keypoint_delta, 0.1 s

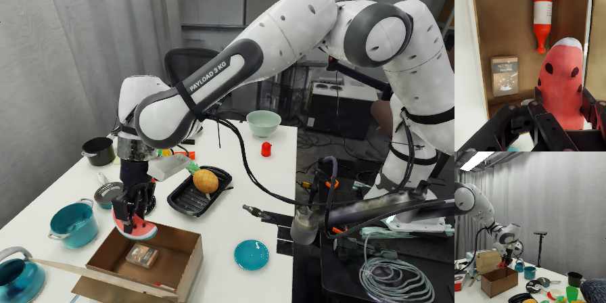R -224 507 406, -12 91 -40, -26 -41 -87, 43. Camera 686, 0 58 81, 100 0 0

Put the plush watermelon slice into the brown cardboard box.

R474546481493483463514515532
